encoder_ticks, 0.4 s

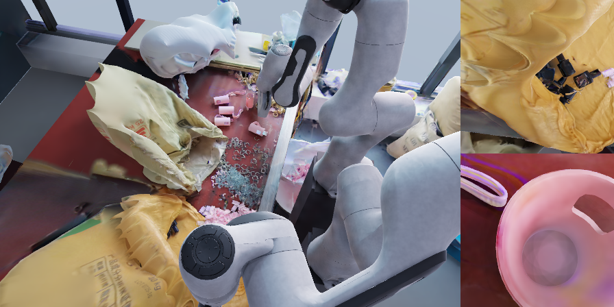R joints -70 26 17 -153 -37 184 18, 308 -410 16, 19 3 -98, 14 -99 0, 10. L joints 14 -34 21 -152 13 119 69, 298 361 312, 0 -1 -100, 2 -100 1, 78. Camera 248 471 1002, 11 -53 -84, -98 -20 0
1247,2343,2243,302,1632,4140,2258,10,2203,1667,2281,320,2191,3405,2830,78

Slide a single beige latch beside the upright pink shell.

1159,2300,2332,279,1639,4108,2250,12,2203,1667,2281,320,2191,3405,2830,78
